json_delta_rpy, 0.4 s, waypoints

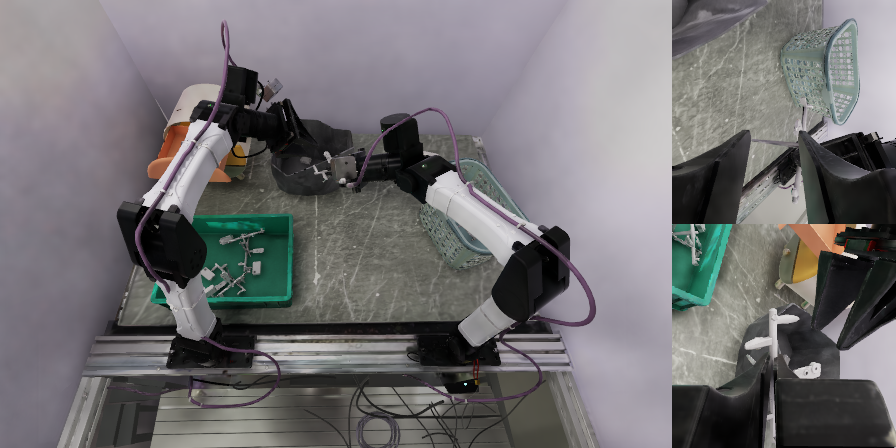R 358 22 282, 16 92 -35, 69 15 71, 6. L 424 76 296, 42 -73 -55, -8 -63 77, 42. Camera -125 37 852, 51 -4 -86, -1 -100 4

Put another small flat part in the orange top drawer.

{"right": {"grip": 0.00}, "left": {"position": {"x": -12.6, "y": -35.6, "z": -5.0}, "rotation": {"roll": -9.2, "pitch": 8.2, "yaw": -0.8}, "grip": 0.45}}
